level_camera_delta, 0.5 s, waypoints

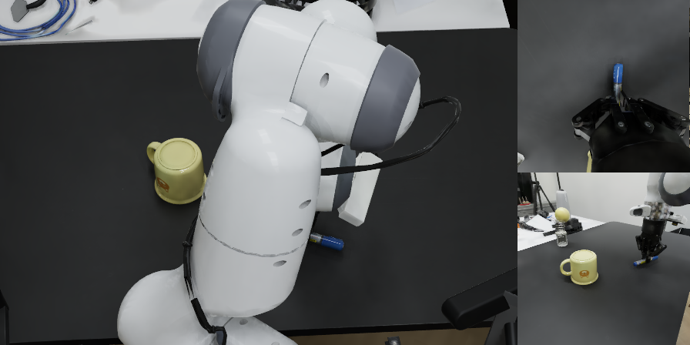R 82 1219 812, 0 100 -2, -34 -2 -94, 17. Camera 1241, 0 79 61, 100 0 0

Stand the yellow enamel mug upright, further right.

R501504506502501500530
